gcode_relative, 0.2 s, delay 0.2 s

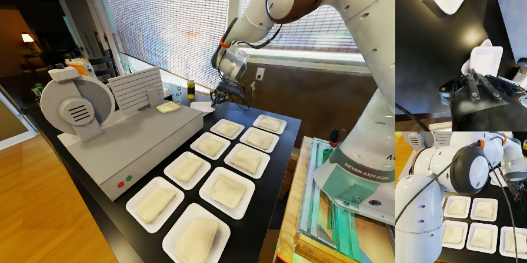R 646 -251 44, 37 27 -89, 70 54 46, 7. Camera 198 494 473, 50 -63 -59, -80 -60 -4

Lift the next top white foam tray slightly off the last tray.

G91 G1 X-1.0 Y-0.4 Z1.9 A0.0 B-0.3 C0.0 S17.0
